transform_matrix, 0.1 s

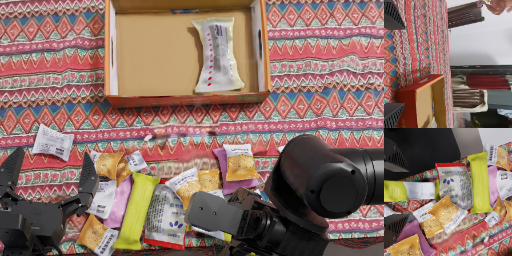R 221 -53 71, 9 25 -96, 93 -36 0, 71. L 374 240 118, 96 -13 -26, -14 -99 -2, 108. Camera 154 14 1016, 26 -1 -97, -5 -100 0
right matrix: 0.347 0.933 0.095 0.221 0.900 -0.360 0.247 -0.053 0.264 0.000 -0.964 0.071; gripper: 0.071
left matrix: 0.257 -0.136 0.957 0.374 -0.059 -0.990 -0.125 0.240 0.965 -0.025 -0.262 0.118; gripper: 0.108

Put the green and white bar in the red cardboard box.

right matrix: 0.341 0.935 0.093 0.215 0.904 -0.354 0.240 -0.054 0.257 0.002 -0.966 0.069; gripper: 0.070
